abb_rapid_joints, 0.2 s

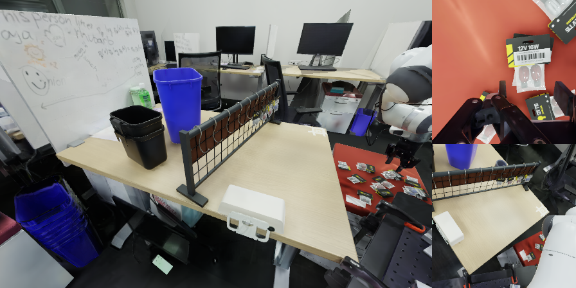R joints -28 79 -46 -90 73 132 -160, 218 -601 -116, 0 0 -100, -80 60 0, 58. Camera 229 513 460, 67 -51 -54, -61 -79 -1
MoveAbsJ [-28.4,78.7,-46.4,-89.7,73.2,131.9,-160.3], vmax, fine, tool0;
g_MoveTo 58.5;

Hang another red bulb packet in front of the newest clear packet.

MoveAbsJ [-29.9,79.1,-44.2,-89.2,72.5,134.0,-165.2], vmax, fine, tool0;
g_MoveTo 58.4;
